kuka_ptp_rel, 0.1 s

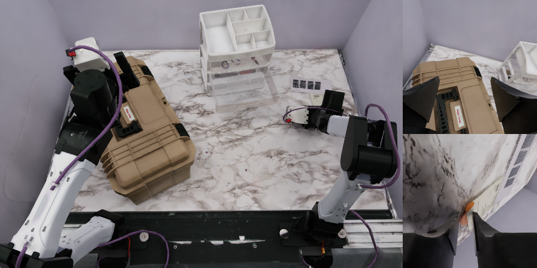R joints -12 105 51 5 -5 -98, 430 -417 18, 65 -5 -76, 76 -3 65, 21. L joints -19 59 68 -15 -28 -14, 343 264 384, 98 16 -8, 17 -97 19, 87. Camera -165 41 952, 49 -1 -87, -2 -100 0

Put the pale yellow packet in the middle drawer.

R: PTP_REL {A1 0.11, A2 0.77, A3 0.99, A4 -0.20, A5 0.06, A6 0.07}
R: GRIP(22.0)
